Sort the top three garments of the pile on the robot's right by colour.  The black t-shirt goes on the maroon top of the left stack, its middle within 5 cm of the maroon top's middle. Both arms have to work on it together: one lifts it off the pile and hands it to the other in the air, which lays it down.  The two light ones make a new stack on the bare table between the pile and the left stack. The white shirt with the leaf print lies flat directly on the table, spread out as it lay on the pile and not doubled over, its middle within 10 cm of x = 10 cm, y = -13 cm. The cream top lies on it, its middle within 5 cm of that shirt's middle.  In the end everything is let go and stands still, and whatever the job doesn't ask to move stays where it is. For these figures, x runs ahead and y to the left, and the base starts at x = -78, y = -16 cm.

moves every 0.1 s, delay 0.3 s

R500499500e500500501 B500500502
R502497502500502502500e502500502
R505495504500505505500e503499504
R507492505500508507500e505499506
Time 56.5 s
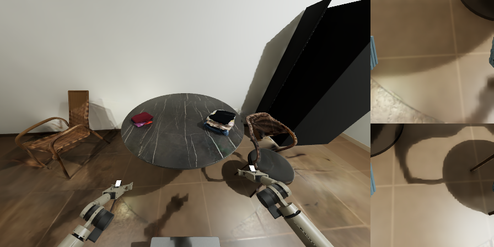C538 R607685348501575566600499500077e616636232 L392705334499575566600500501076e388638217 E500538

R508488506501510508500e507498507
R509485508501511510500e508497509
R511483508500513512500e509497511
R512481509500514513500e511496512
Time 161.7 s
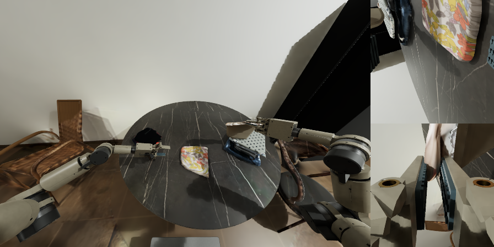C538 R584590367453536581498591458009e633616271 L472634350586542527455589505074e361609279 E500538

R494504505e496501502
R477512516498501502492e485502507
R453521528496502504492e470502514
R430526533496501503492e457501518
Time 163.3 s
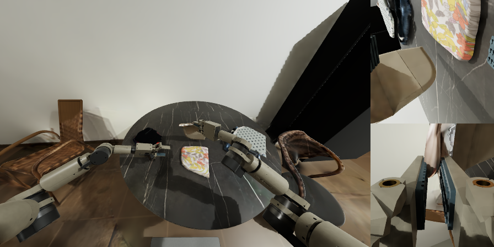C538 R511603381449532580501593464009e591614280 L472634350586542527455589505074e361609279 E500538

R499512478498500499492e505510491
R499521460496500499492e509516485
R499526447495500500492e513520479
R500526442494500500492e513520477
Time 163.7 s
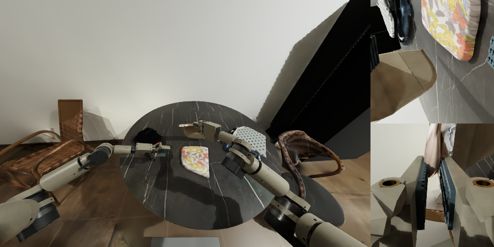C538 R511605378449532580501593463009e592616279 L472634350586542527455589505074e361609279 E500538

R501522448495500500492e510516480
R500514466497500501492e507510486
R500506487e503504494
R500501498
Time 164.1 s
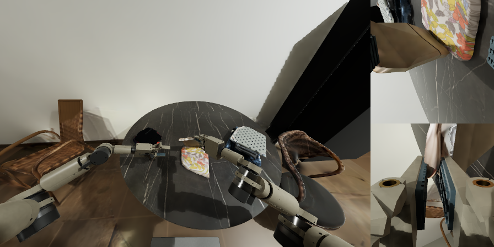C538 R512614356450538578501590456009e597623271 L472634350586542527455589505074e361609279 E500538

hold
hold
hold
R500505496496500500492
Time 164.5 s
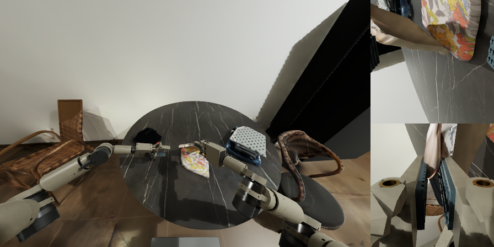C538 R512617350450539577500589455009e598625268 L472634350586542527455589505074e361609279 E500538

R500510492493500500492
R500510491493499500492
R500510491493499500492
R500506494496500500492
R500507493496500500492
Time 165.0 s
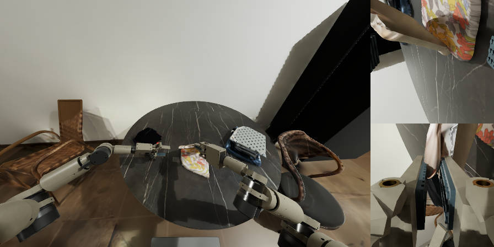C538 R512620348449545574500586448009e598625268 L472634350586542527455589505074e361609279 E500538

R500510491493500500492
R500510491492500500492
R500510491493500500492
R500507494496500500492
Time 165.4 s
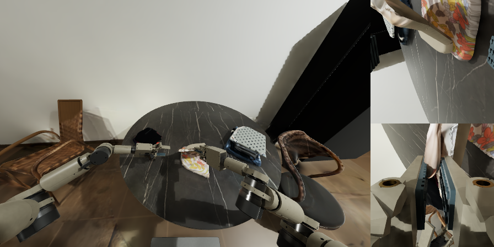C538 R512623345449550570501582443009e597625269 L472634350586542527455589505074e361609279 E500538

R500507493495500500492
R500510491493500500492
R500510491493500501492e493502496
R500510491493500500492e493502496
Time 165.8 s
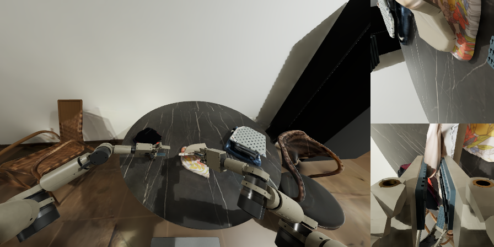C538 R512627341450557565502575434009e595624269 L472634350586542527455589505074e361609279 E500538

R499507493495500500492
R500508496496500500492
R500513496496501500492
R500514496496501500492
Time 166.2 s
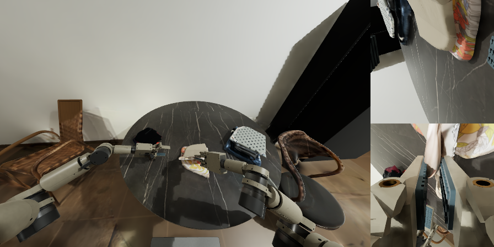C538 R512631337449563558501568427009e593625268 L472634350586542527455589505074e361609279 E500538

R500514495495500500492
R500513495495500500492
R500513496496500500492
R500514496496500500492
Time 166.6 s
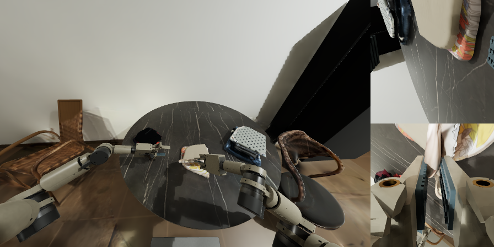C538 R512637336450567555501564423009e593626267 L472634350586542527455589505074e361609279 E500538

R501509497497500500492
R501509497497500500492
R500513496496500500492
R500514496495500500492
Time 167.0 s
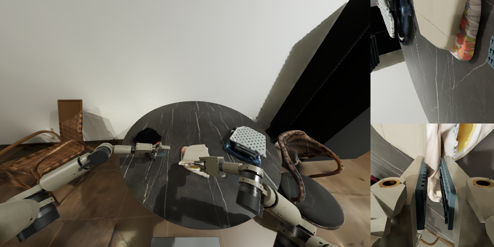C538 R512642334450570550501559419009e593626266 L472634350586542527455589505074e361609279 E500538

R500513496495500500492
R500513496496500500492
R500514495496500500492
R501514495495500500492
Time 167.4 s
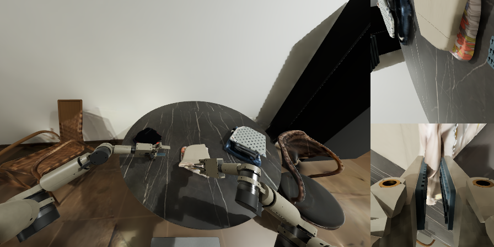C538 R512647332450573546501554416009e594627265 L472634350586542527455589505074e361609279 E500538

R501509497497500500492
R500503499499500500517
R500501500500500500517
R500500500500500500514
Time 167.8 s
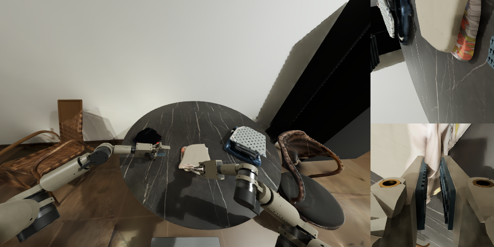C538 R512652331450576541501549413009e594627264 L472634350586542527455589505074e361609279 E500538

hold
hold
hold
hold
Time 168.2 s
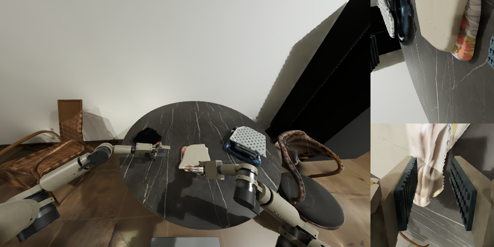C538 R512653330450576541501548412024e594628264 L472634350586542527455589505074e361609279 E500538

R500495498
R500489496
R500487496
R500487496
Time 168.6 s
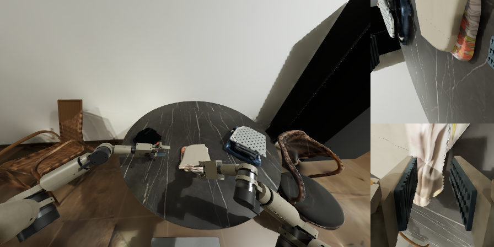C538 R512652330450576541501548412024e594627264 L472634350586542527455589505074e361609279 E500538

R499487496500500500540
R499487496500500500540
R500487495500500500540
R500486495500500500521
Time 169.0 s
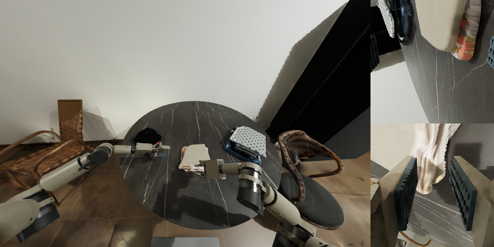C538 R512647328450576541501548412029e592626266 L472634350586542527455589505074e361609279 E500538

R499486496500500500508
R499487496
R500487496e500495508
R500492498e502496506
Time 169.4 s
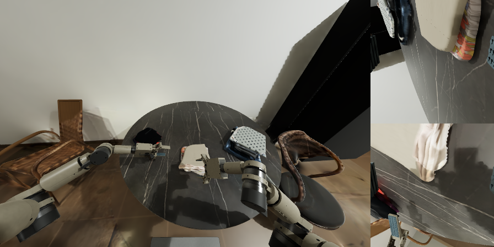C538 R512641326450576541502548412075e591625268 L472634350586542527455589505074e361609279 E500538

R500498500
hold
hold
hold
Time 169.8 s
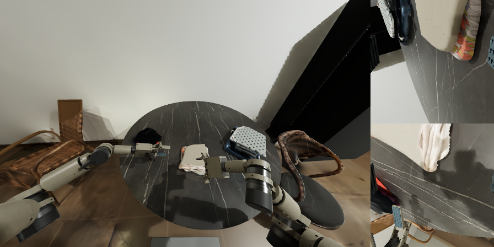C538 R512637325450576541502548412075e590623270 L472634350586542527455589505074e361609279 E500538

hold
hold
hold
hold
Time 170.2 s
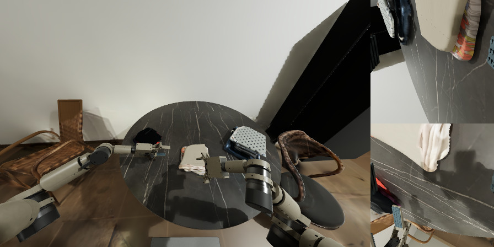C538 R512637325450576541502548412075e590623270 L472634350586542527455589505074e361609279 E500538

hold
hold
hold
hold
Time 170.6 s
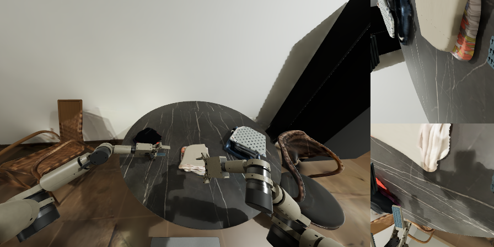C538 R512637325450576541502548412075e590623270 L472634350586542527455589505074e361609279 E500538

hold
hold
hold
hold
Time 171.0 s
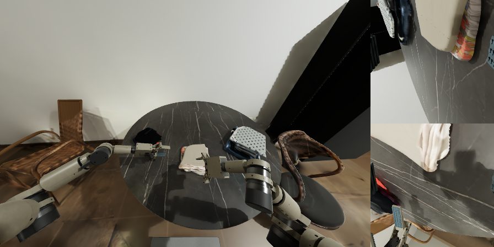C538 R512637325450576541502548412075e590623270 L472634350586542527455589505074e361609279 E500538

done
